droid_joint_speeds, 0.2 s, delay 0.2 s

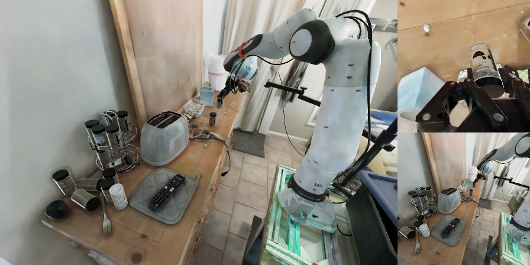R joints -16 15 -24 -113 34 142 -59, 552 -396 146, 40 -2 -92, 5 100 1, 44. Camera 208 596 551, 37 -75 -55, -87 -48 6

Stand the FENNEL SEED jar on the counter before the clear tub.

[-0.05, 0.13, 0.09, -0.03, 0.16, 0.16, -0.09, 0.96]
